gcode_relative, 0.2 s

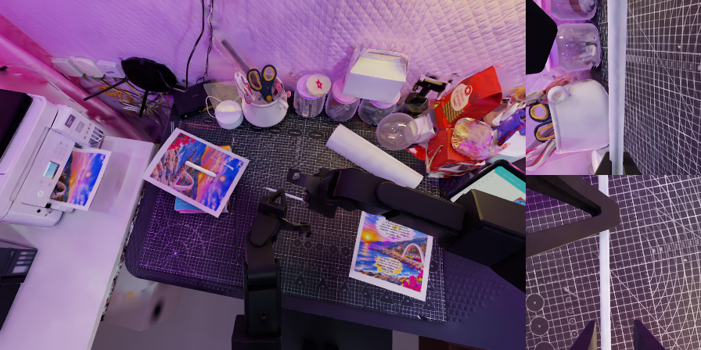R 401 154 176, 8 42 -91, 98 -20 0, 20. L 407 226 139, 87 -19 -45, -45 7 -89, 5. Camera 232 195 828, 30 12 -94, 15 -99 -8

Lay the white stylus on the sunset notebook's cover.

T1 G91 G1 X14.5 Y-21.1 Z1.4 A0.1 B-0.1 C-3.5 S19.9
T2 G91 G1 X2.7 Y18.6 Z-1.0 A1.2 B2.0 C-0.6 S0.0
